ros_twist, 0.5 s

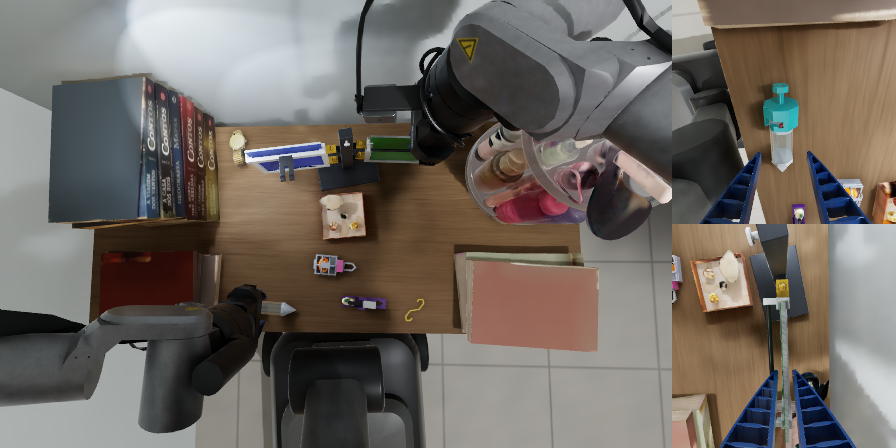R 492 -154 178, 2 15 -99, 100 -9 0, 15. L 202 145 59, 0 -4 -100, 99 -12 1, 44. Camera 319 -39 700, 7 4 -100, -5 -100 -5

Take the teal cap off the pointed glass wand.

right_twist: {linear: {x: 0.000, y: 0.000, z: 0.000}, angular: {x: 0.00, y: 0.00, z: 0.01}}
right_gripper: {position: 0.015}
left_twist: {linear: {x: -0.005, y: -0.004, z: -0.054}, angular: {x: 0.00, y: 0.00, z: 0.00}}
left_gripper: {position: 0.045}
